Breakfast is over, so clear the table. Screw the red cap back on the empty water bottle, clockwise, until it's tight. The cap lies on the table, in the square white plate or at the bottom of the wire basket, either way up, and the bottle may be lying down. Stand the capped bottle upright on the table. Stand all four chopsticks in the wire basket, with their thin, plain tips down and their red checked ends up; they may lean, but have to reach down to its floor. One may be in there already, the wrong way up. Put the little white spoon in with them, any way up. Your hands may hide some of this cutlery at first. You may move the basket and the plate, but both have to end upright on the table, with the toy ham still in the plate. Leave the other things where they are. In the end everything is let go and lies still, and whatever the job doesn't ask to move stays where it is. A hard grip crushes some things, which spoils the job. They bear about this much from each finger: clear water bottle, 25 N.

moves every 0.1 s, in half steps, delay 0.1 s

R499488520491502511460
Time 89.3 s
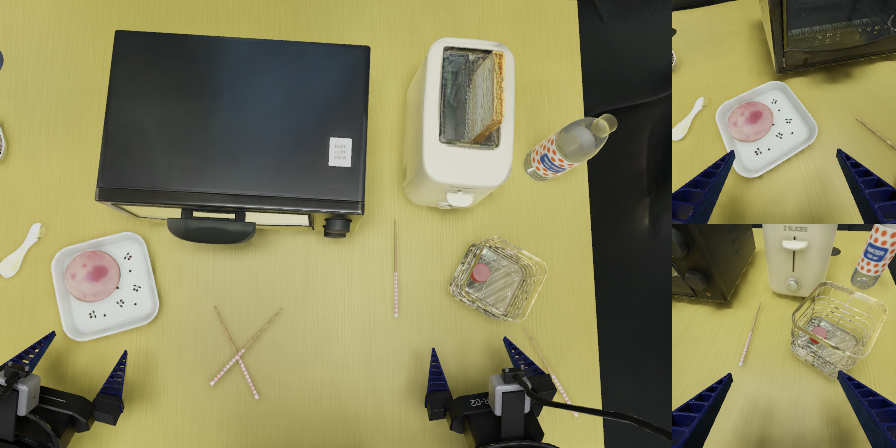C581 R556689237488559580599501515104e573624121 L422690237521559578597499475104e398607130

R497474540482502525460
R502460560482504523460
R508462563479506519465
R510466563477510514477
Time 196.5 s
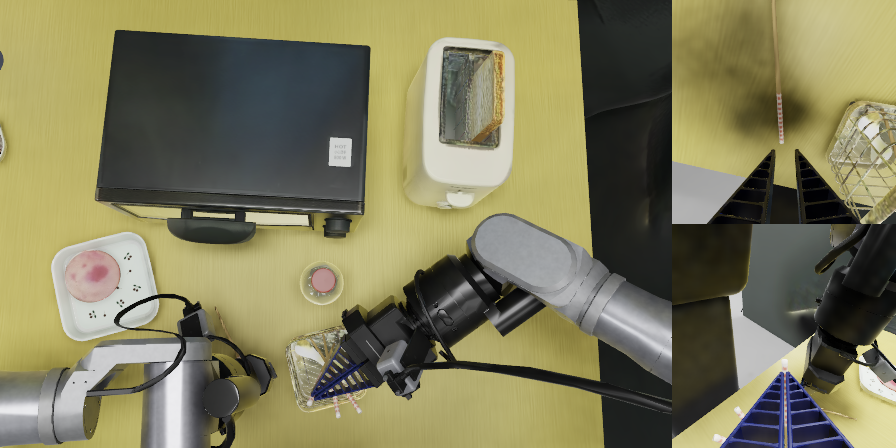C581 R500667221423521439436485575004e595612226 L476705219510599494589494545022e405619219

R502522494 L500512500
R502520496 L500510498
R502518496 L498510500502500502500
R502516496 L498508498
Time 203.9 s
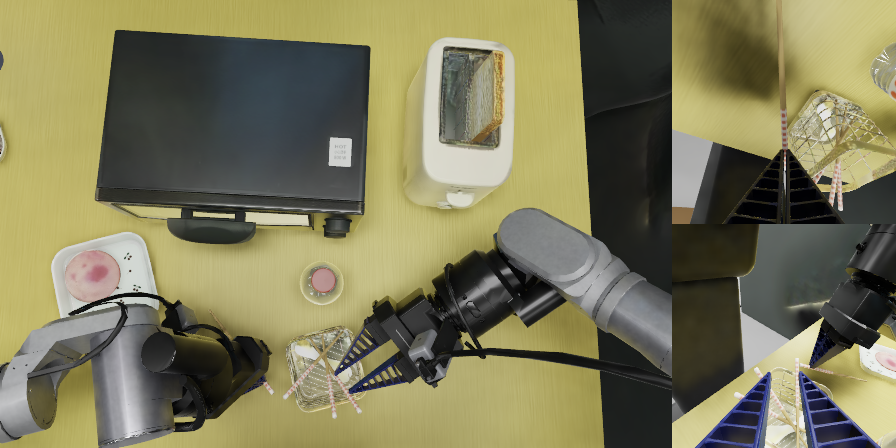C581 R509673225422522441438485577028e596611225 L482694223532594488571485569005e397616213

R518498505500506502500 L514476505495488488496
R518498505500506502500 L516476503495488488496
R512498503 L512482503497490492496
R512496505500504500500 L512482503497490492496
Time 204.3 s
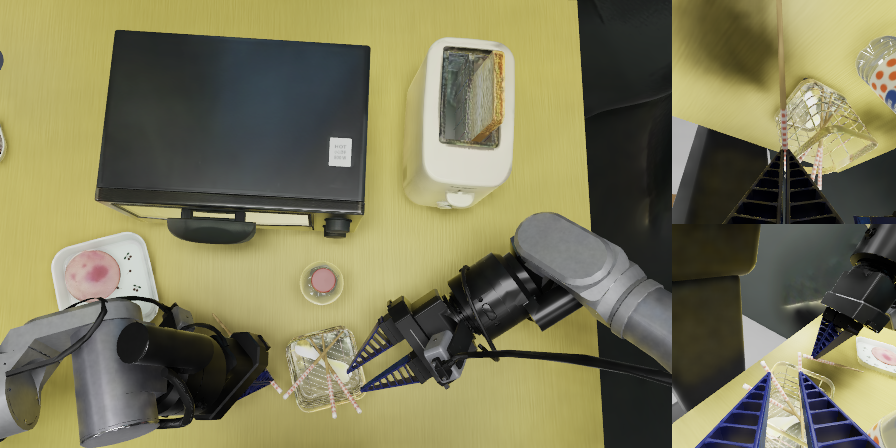C581 R513673225420522444440485579028e599611223 L485689224540591488563482575005e395615211

R516498507 L516478503495488490496
R518498507500506500500 L516478503495488490496
R518498507500508500500 L516478501495488488496
R512498507 L512482501495490492496
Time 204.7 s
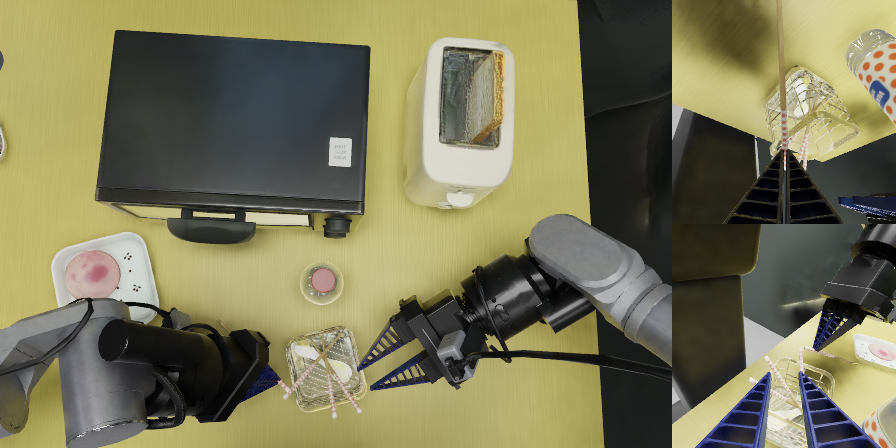C581 R517673226418522446443485581028e601610222 L488685224548587488556481581005e393614209

R510496507500504502500e504490502 L512484501497490492496
R514496507500504502500 L518480503497488490496
R522502505500504498500 L518478501495488490496
R520498507500506500500 L520476501495488488496
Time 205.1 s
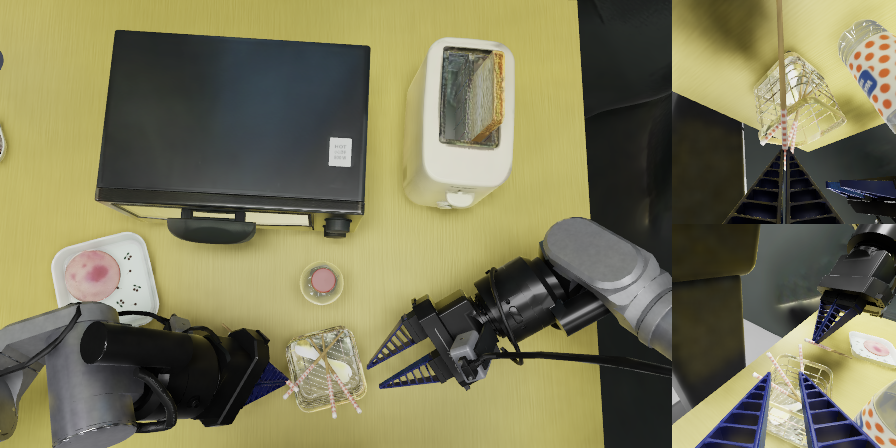C581 R520673227417521449445485582028e603608221 L491681225554583489548480586005e392613207

R514498505 L514482501497490490496
R512498505500504500500 L514484501497490492496
R516498507500506500500 L518480501495488490496
R518498507500506500500 L520478501495488488496
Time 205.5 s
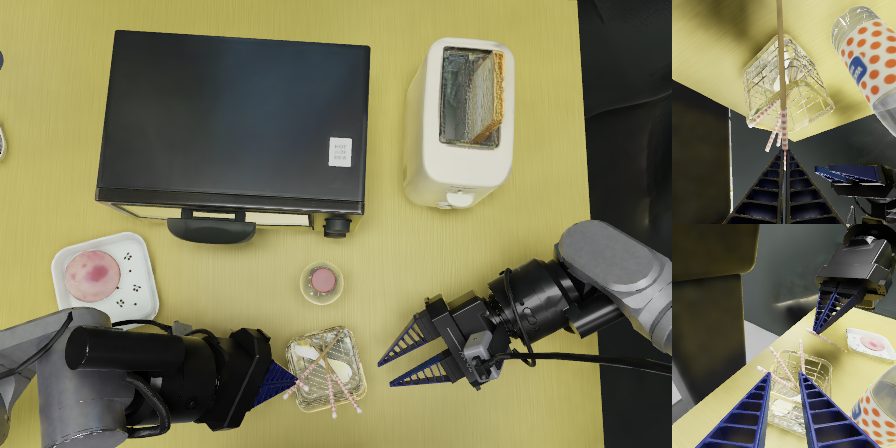C581 R523673227415522451448486584028e605607219 L495676225561579492539479590005e391613205

R516496505500506500500 L518480501497488490496
R514496507 L516482501497490492496
R512498505500504500500 L516482501497490492496
R514498507 L518482501497490490496
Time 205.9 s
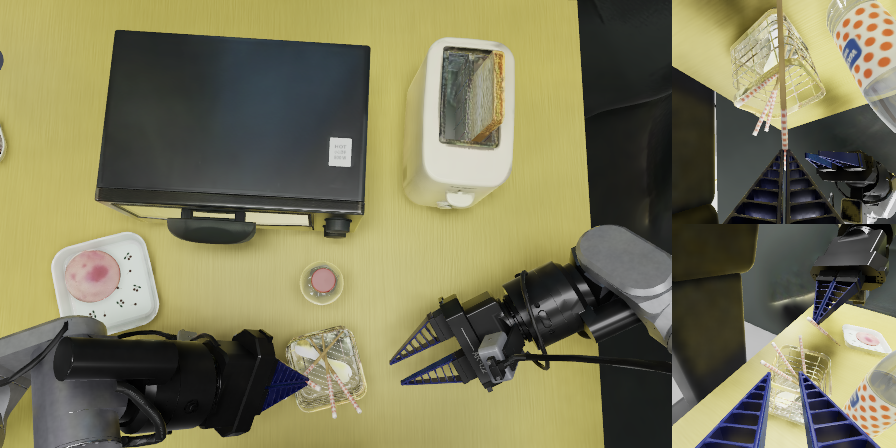C581 R526672228414522454451486586028e607606217 L498672226567574495530480593005e390614203

R514498505500504502500 L516484501499492490496e499514484
R512498507502504502500 L514486501499492492496
R512498505502504500500 L514486501497492492496
R510498507 L514488501498492494496
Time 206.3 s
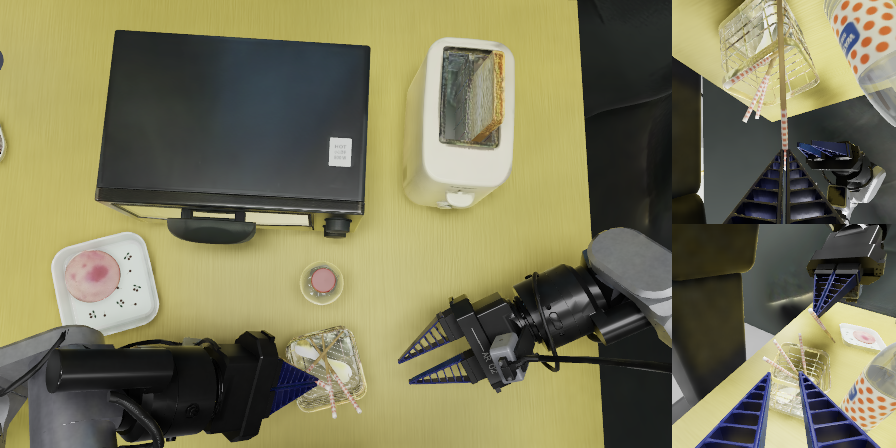C581 R529672228413522456453485587028e608606216 L501669226572570498523480595005e390615201

R508498505500504500500 L512490501498494494496
R508498505 L512490499498496494496
R506498504e500492504 L508492501498494496496
R506498504e500492506 L510490501498494494496
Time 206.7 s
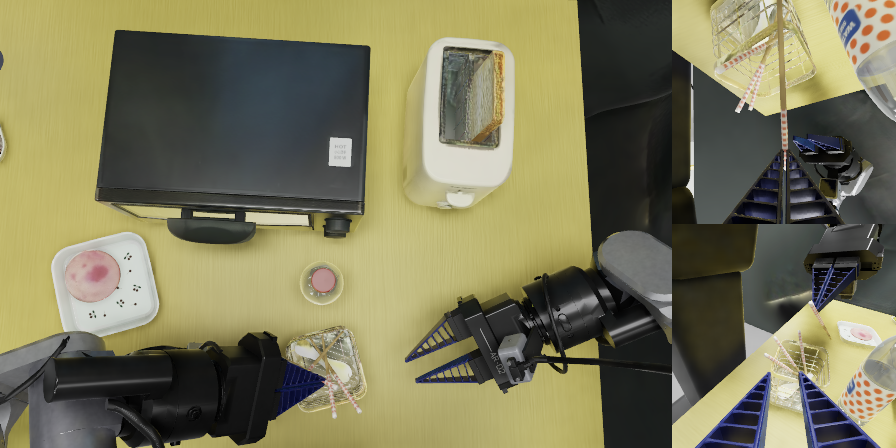C581 R531672229412522458454485588028e609605215 L503667226574567500518481596005e390616200

R508500505500502500500 L510492501500496494496
R508500505 L508494501500496496496
R506500504 L508492501498496496496
R506500504500504500500 L508492501498496496496
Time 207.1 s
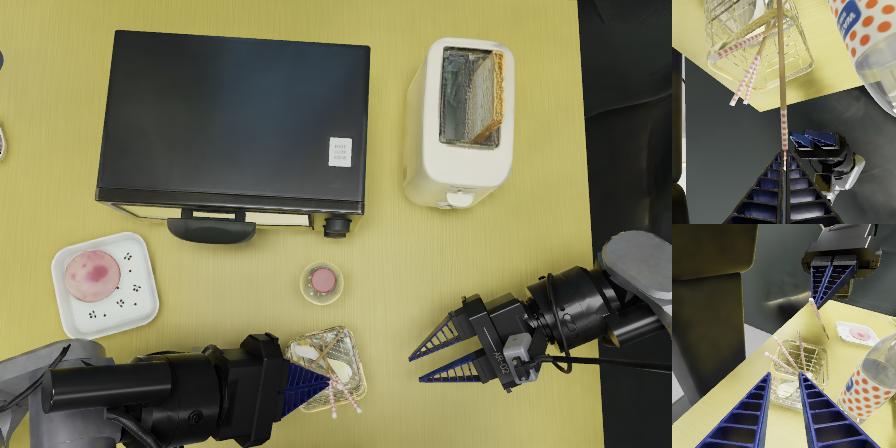C581 R532672229412521458455485588028e609604216 L505665227576565502514480597005e390617198

R506498504 L508492501498496496496
R506498502 L508492501500496496496
R504498502 L508494501500496496496
R506498504 L508494501498496494496
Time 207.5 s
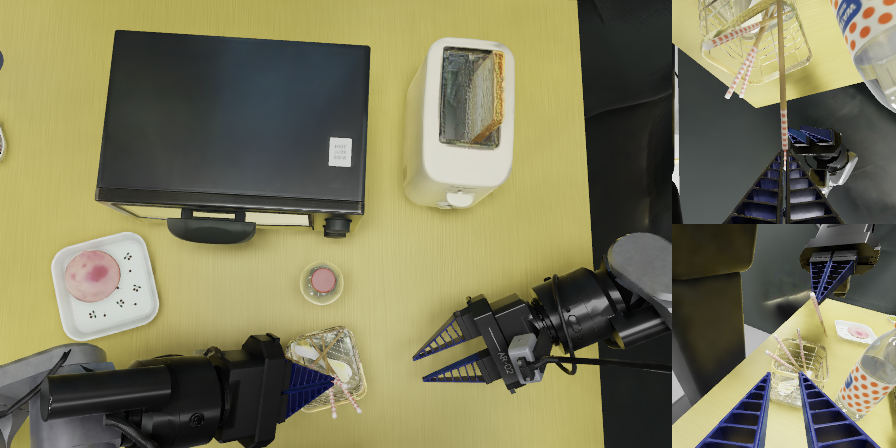C581 R534672229411521459456485589028e610604215 L506664227578563504511481598005e390618198

R506498504500502500500 L508492501498496494496
R506500504 L508492501500496496496
R504500504 L506494500
R502498504 L504498500
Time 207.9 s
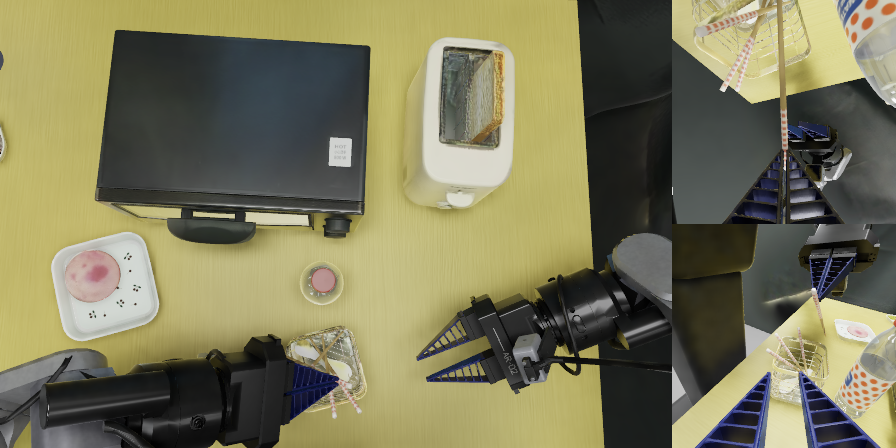C581 R535672229411521460456486589028e610604215 L507662227579561506508481598005e390619197

R500498504
R498498504
R498498504
R498498504
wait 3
L518484503491494487496
L534468506484490475496
L528488506487490479496
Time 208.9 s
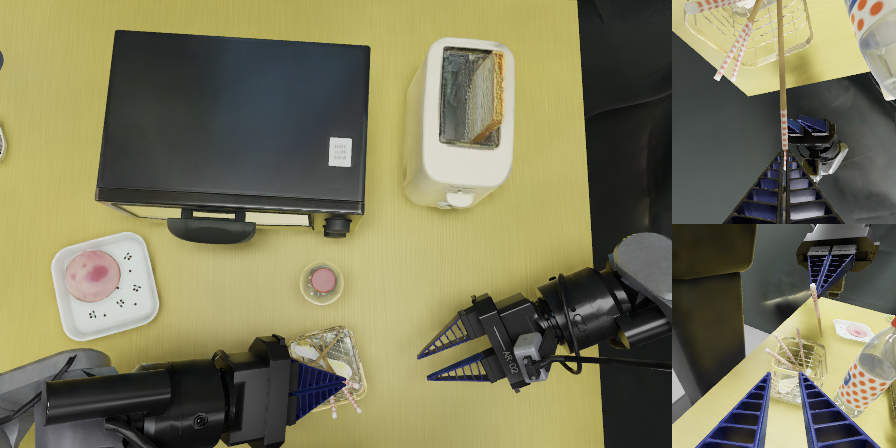C581 R535672229411521460457485589028e610604215 L511660227583555505504485599005e390620196

L516516505493492485496
L512528501493494487496
L506530502494496494496
L500530502
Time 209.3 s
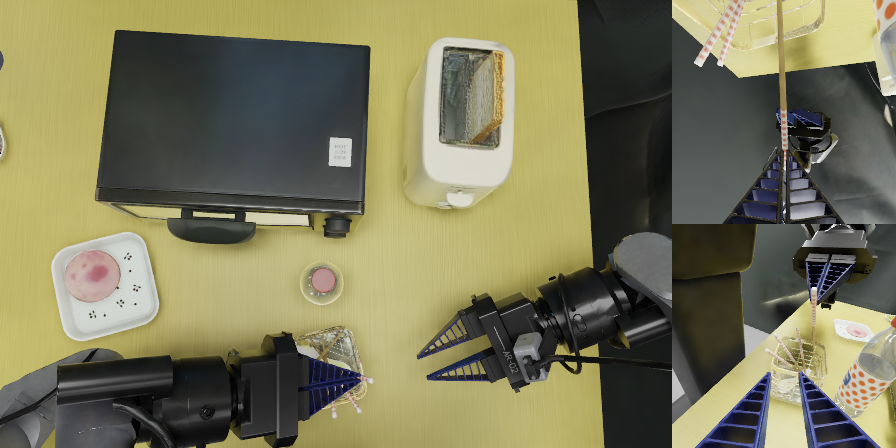C581 R535672230411521460457485589028e610604215 L514662228588546507497490599005e392625192

L500528502
L500530504
L500528504
L500528504
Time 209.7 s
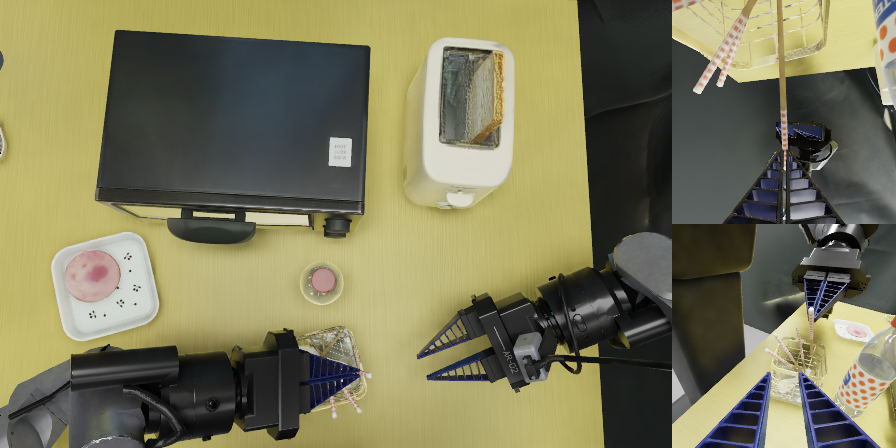C581 R535672230411521460457485589028e610604215 L514668229589546507497490599005e394627191

L500524502
L500514502
L500514502
L500516502
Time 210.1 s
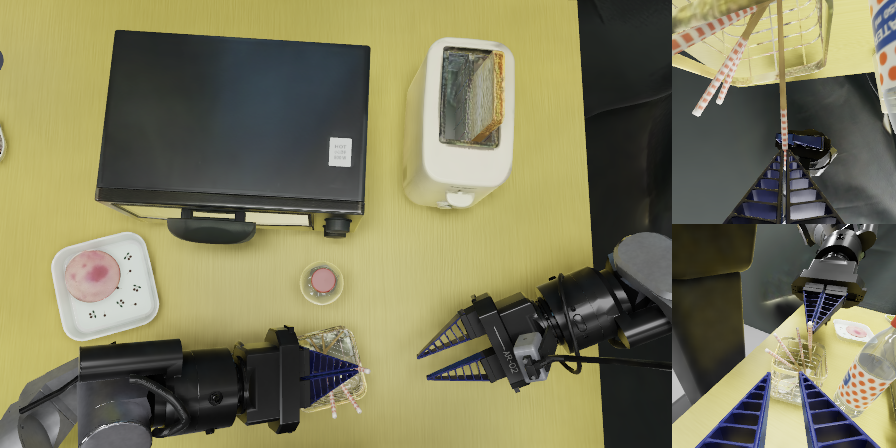C581 R535672230411521460457485589028e610604215 L514672230588546507497490599005e395629191

L500518500
L500514500
L500512502
L500512502
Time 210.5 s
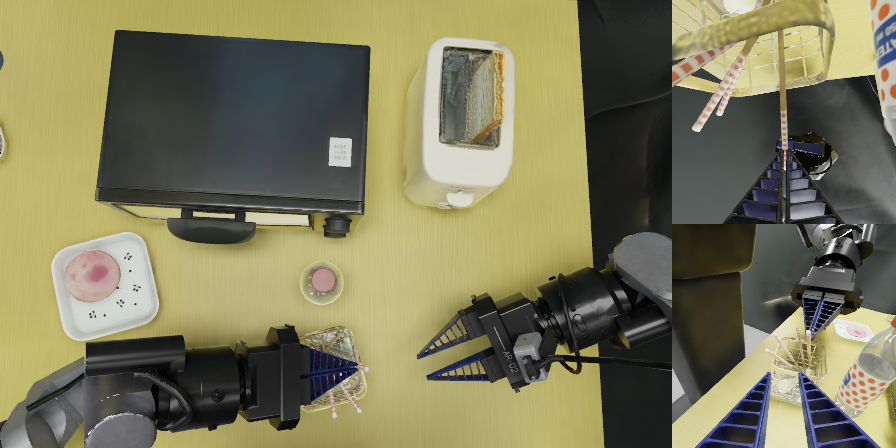C581 R535672230411521460457485589028e610604215 L514675230589546507497490599005e396630190

L500512500
L500510500
L500510500
L500510500
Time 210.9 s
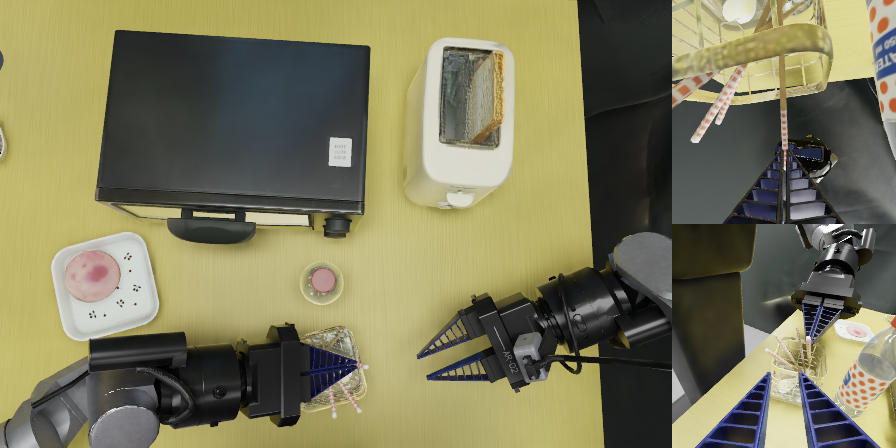C581 R535672230411521460457485589028e610604215 L514677230588546507497490599005e397631190

L500510500
L500510500
L500510500
L500510500
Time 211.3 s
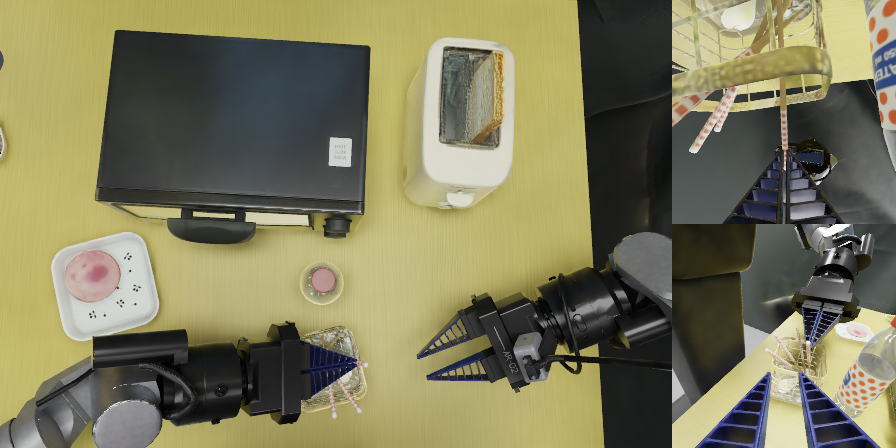C581 R535672230411521460457485589028e610604215 L514679231589546507497490599005e398632190

L500508500
L500510498
L500510498
L500506498
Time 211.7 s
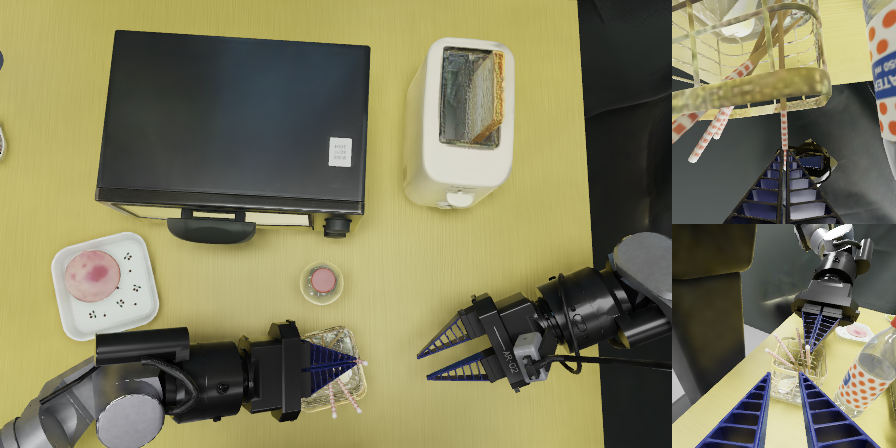C581 R535672230411521460457485589028e610604215 L514681231589546507497490599005e398633190

hold
hold
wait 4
L476472498500500500526
L452444497500500500526
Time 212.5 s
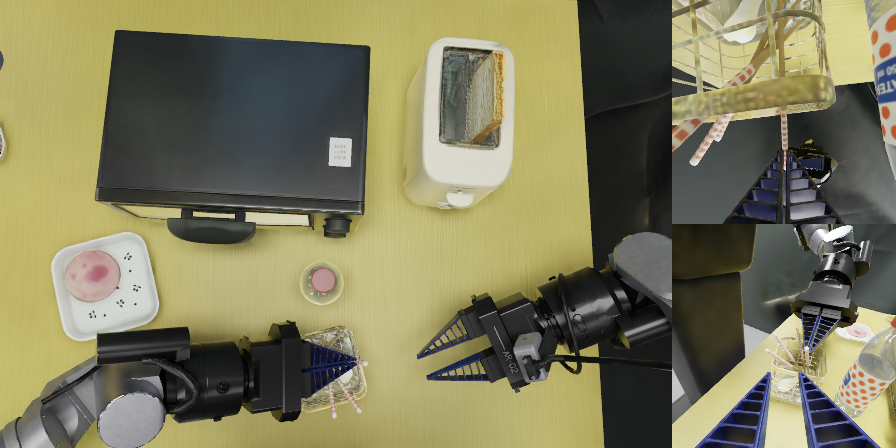C581 R535672230411521460457485589028e610604215 L513681230589546507497491600008e397632189

L428434497502500500518
L416438492
L440466494
L474486498
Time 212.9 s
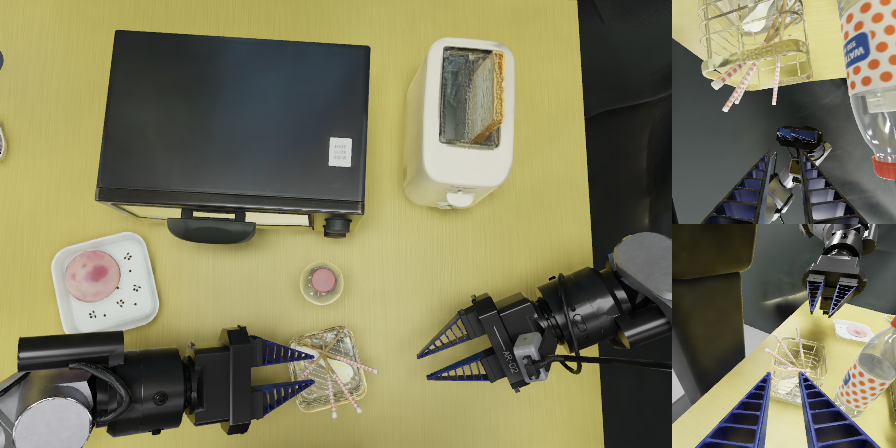C581 R535672230411521460457485589028e610604215 L499670230588546507497491600029e388621184

L486492497
L486494499
L488496499
L488494501
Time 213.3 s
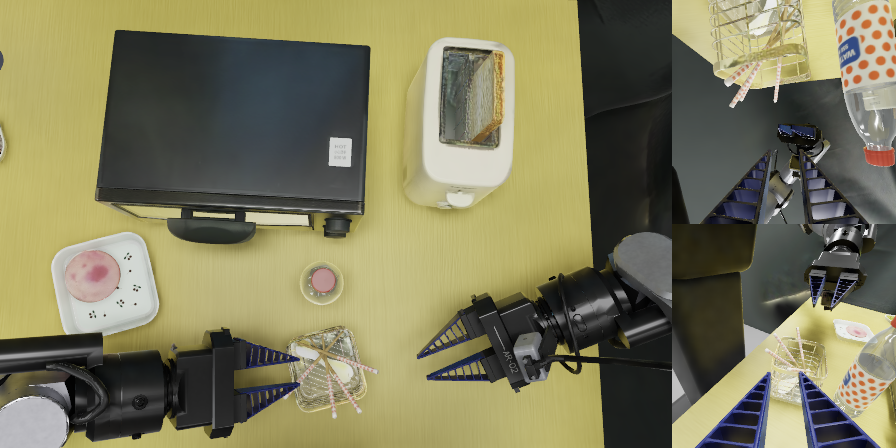C581 R535672230411521460457485589028e610604215 L496669229588546507497491600029e386618182

L488496501
L490498499
L492498499
L490496501
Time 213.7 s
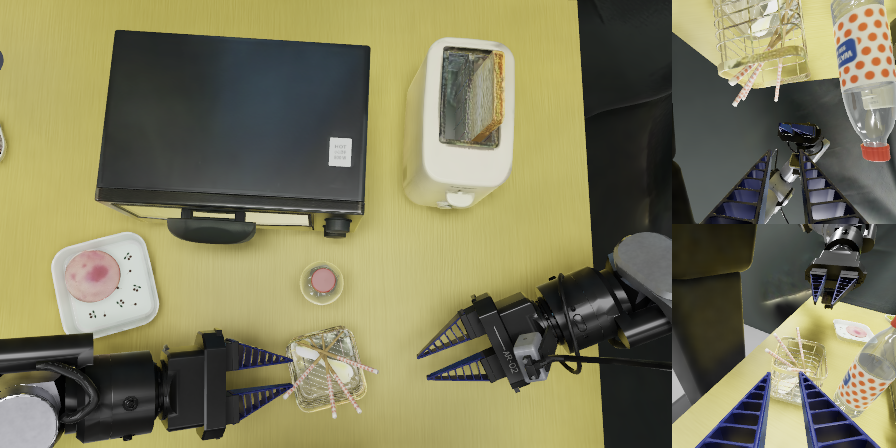C581 R535672230411521460457485589028e610604215 L493668229588546507497491600029e385617180

L490496501
L490498501
L490498501
L490496501
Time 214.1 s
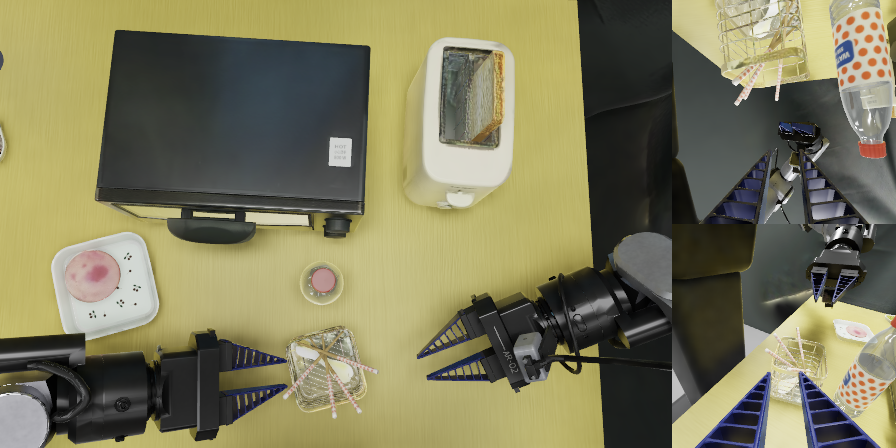C581 R535672230411521460457485589028e610604215 L492668229589546507497491600029e385616179

L490496501
L492498499
L492498499
L494498502
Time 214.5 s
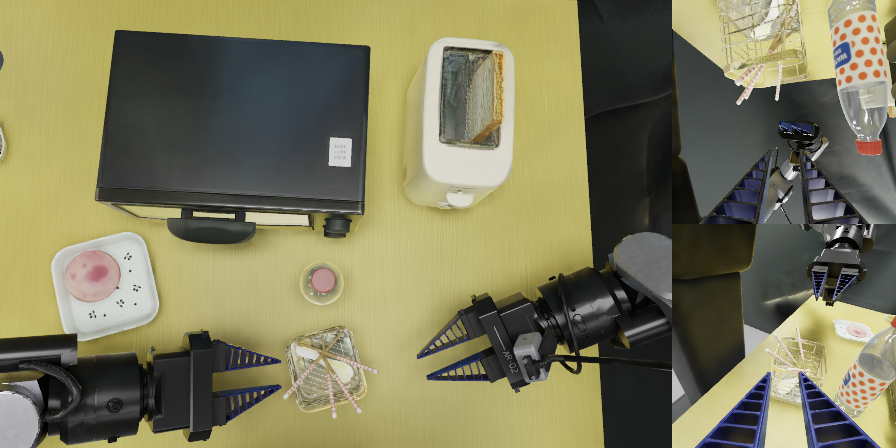C581 R535672230411521460457485589028e610604215 L490667228589546507497491600029e384615178

hold
hold
hold
hold
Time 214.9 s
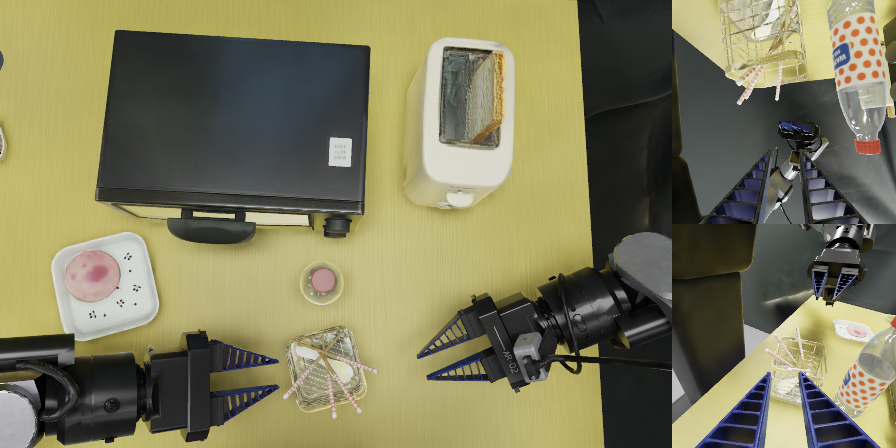C581 R535672230411521460457485589028e610604215 L489667229588546507497491600029e384615178

hold
hold
hold
hold
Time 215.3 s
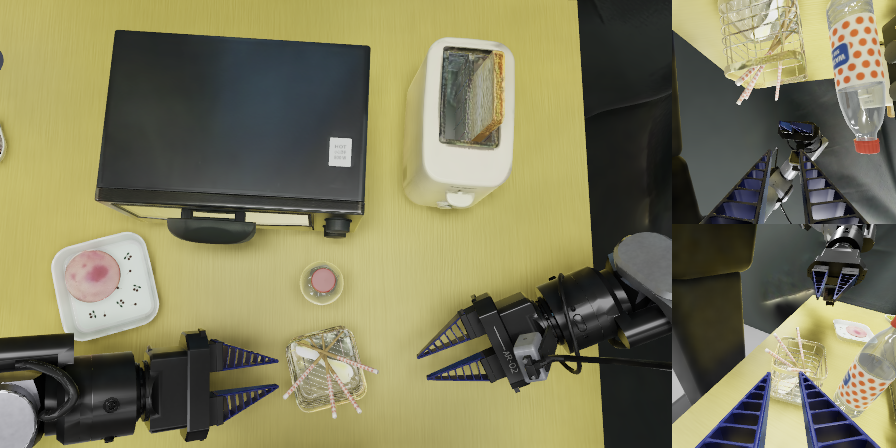C581 R535672230411521460457485589028e610604215 L489667229588546507497491600029e384615178

hold
hold
hold
hold
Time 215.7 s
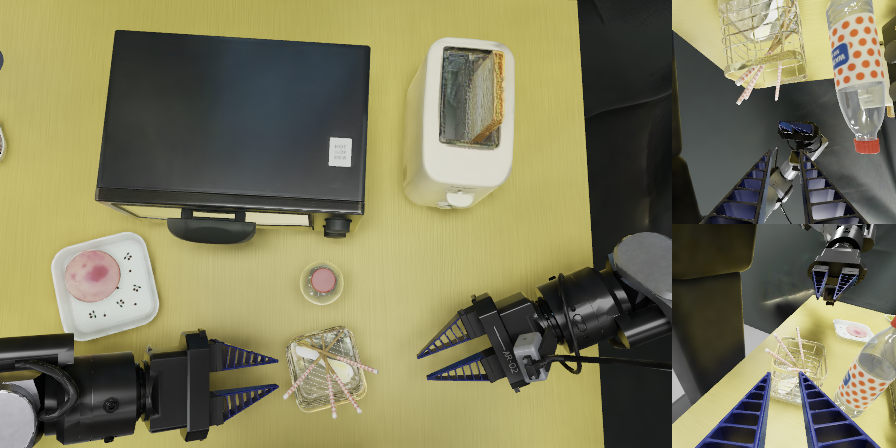C581 R535672230411521460457485589028e610604215 L489667229588546507497490600029e384615178

hold
hold
hold
hold
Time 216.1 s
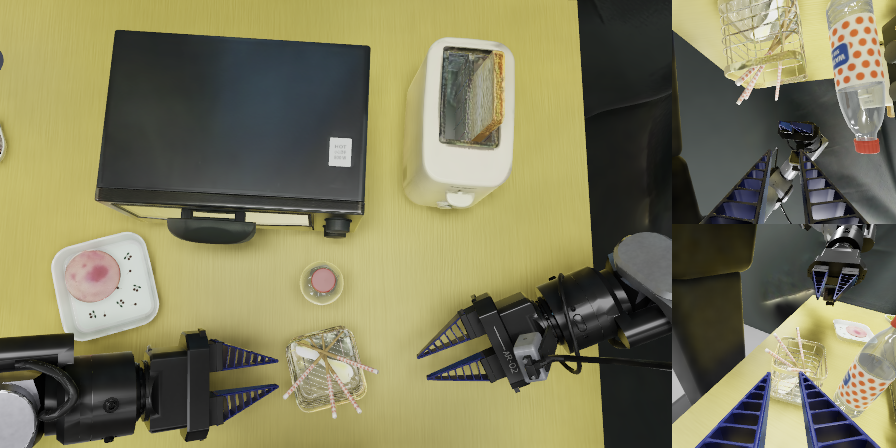C581 R535672230411521460457485589028e610604215 L489667229588546507497490600029e384615178

done
